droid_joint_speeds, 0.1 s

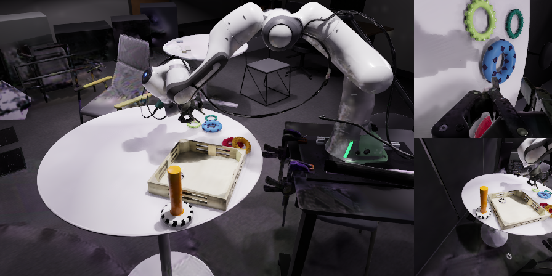R joints -2 54 0 -75 -29 94 -124, 594 -148 89, -50 -48 -72, -52 -51 69, 38. Camera 405 1069 741, 11 -84 -53, -99 -13 0

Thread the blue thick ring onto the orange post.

[-0.01, 0.03, 0.00, -0.01, -0.01, 0.05, 0.02, 0.58]
